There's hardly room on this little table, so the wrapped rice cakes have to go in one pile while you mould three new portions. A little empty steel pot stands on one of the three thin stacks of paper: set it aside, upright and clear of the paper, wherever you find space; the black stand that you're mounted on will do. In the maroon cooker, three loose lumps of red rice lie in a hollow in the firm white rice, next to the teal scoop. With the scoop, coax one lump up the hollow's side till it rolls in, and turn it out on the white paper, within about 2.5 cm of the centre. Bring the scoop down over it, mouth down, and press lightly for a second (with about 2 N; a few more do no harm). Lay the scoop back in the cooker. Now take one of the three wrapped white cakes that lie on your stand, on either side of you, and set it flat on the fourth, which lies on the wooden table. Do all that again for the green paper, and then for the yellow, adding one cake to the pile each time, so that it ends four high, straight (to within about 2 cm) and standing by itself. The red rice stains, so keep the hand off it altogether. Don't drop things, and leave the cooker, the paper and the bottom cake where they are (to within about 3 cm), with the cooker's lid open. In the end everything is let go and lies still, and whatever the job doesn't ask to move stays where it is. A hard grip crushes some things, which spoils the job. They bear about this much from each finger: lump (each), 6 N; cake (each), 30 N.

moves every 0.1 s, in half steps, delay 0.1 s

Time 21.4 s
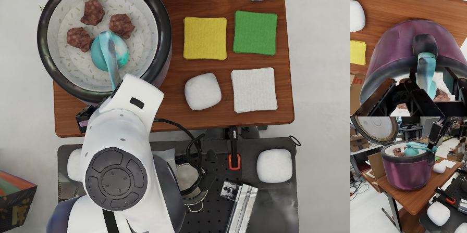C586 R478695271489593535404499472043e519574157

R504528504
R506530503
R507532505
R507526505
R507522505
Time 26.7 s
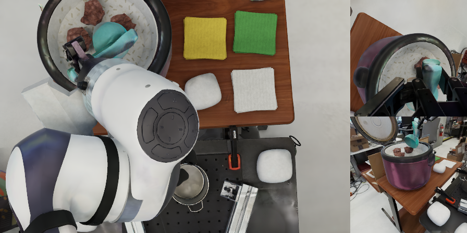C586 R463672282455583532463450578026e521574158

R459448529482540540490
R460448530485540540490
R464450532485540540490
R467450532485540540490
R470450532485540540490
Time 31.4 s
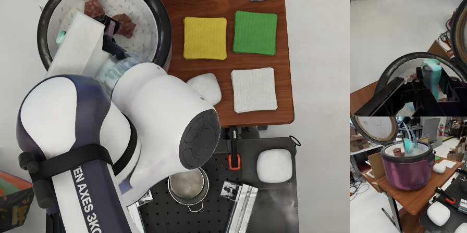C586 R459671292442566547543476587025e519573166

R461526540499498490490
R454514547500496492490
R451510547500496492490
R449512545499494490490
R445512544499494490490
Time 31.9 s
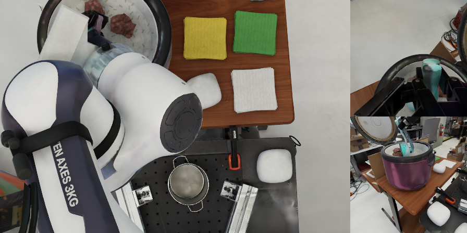C586 R453673296442568545539475589025e516573172

R444514542498494491490
R443514541496494493490
R446512538497494494490
R449510536496496496490
R456504529499498501490
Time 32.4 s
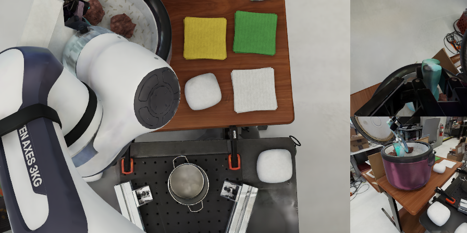C586 R447674300442570542534474590025e512574177

R463500522498498504490
R474496516502500511490
R482492510506500516490
R498490504510500523490
R511488501513500529490
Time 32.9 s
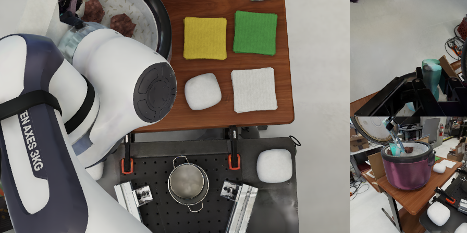C586 R444673301437565543536475590025e512574179

R529490493517500536490
R541494482519500542490
R548498476522500545490
R551502473520500546490
R554508473520498546490
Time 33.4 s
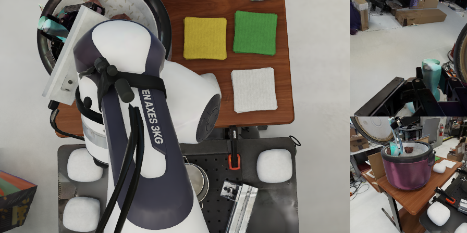C586 R451672299422540549542476587025e515574179

R555514472519498545490
R562522476519494545490
R569532484515490543490
R571530495512484537490
R571530504508478530490
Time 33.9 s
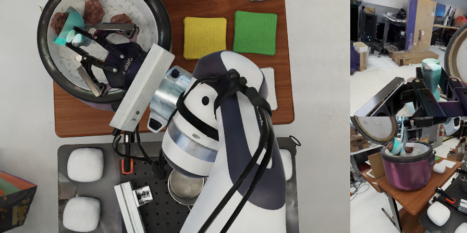C586 R463670294413505549546477586025e518575183

R557506513501472513490
R543482523494468497490
R532460530491466487490
R527442533490466482490
R517460525489474485490
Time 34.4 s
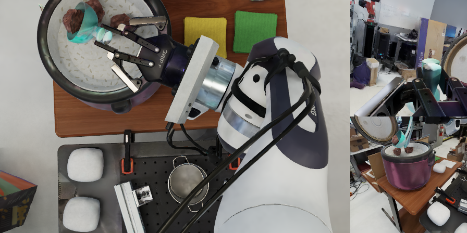C586 R473663296406500533532476591025e519577192

R511484515489484488490
R503508506489492491490
R499520501489494494490
R499522501489496494490
R499522501490496495490
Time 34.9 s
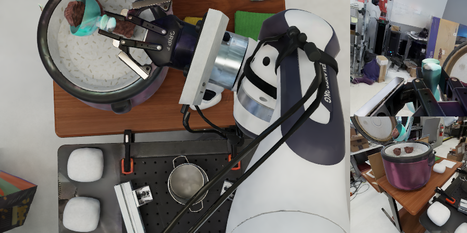C586 R474659297404503528526476593025e520577191

R500518506490498495490
R500516508493498495490
R501514510
R500512508
R500508506
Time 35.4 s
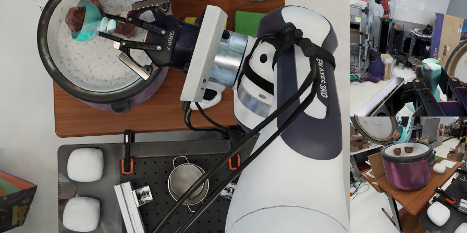C586 R475661298404505526525479595025e519577192

R498504504
hold
hold
R496498498
R497498497
R497498497
R497498497
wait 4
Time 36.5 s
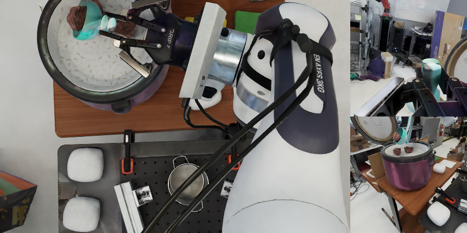C586 R475661298404507526524479595025e519577193

hold
R529498490503502500490
R559498485504500502490
R586496476507500502490
R578492479508500503490
R581490476508500503490
R581490473510498505490
R589490471510496505490
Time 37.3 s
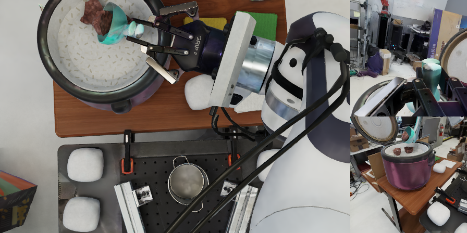C586 R488662295404508528525477594025e522577193

R571490477510496505490
R576494480508496503490
R579498480508494503490
R590502478508494503490
R574504484508494503490
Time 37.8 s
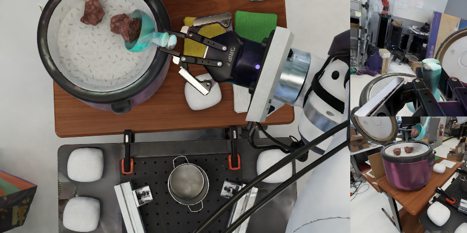C586 R502660291404507527525474593025e525578193

R579506483508494503490
R582504480508494503490
R593504478508494503490
R576504483507494505490
R580504482508494503490
